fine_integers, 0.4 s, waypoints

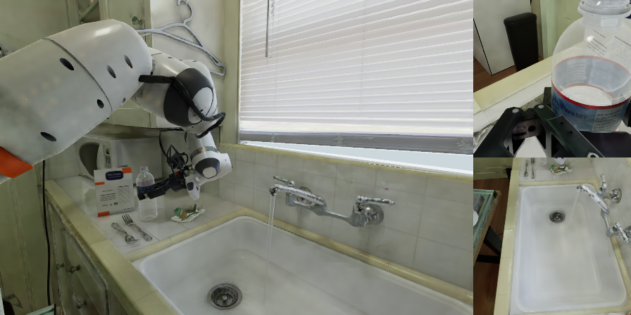R 348 519 274, -81 47 -35, 51 86 -2, 63. Camera 130 -351 567, 59 79 -18, 80 -60 1
34797,51874,27360,-5280,-18719,-3359,6278

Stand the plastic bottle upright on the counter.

35226,52859,27494,-5166,-18403,-3571,2259
